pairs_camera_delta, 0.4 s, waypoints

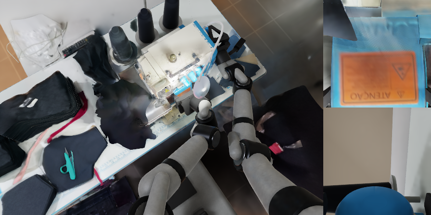R 186 -289 842, -41 -89 19, -1 21 98, 83. L 81 -61 792, -42 -46 79, -83 54 -12, 76. Camera 842, 0 -22 -98

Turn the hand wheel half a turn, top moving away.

R: position x=+0 y=+0 z=+0 rotation rx=-0.1 ry=-0.1 rz=+0.0 grip=-1 | L: position x=+10 y=+17 z=-4 rotation rx=+7.4 ry=-4.5 rz=+1.1 grip=-3
